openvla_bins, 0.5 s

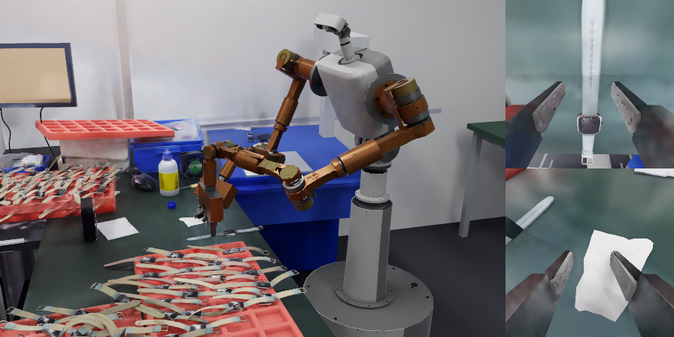R -190 177 1953, -48 85 -22, -72 -24 65, 37. L -144 211 1845, -1 94 35, -34 -33 88, 46. Camera 860, 0 -94 -34

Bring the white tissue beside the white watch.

129 133 126 128 128 128 110 128 132 130 128 128 128 140
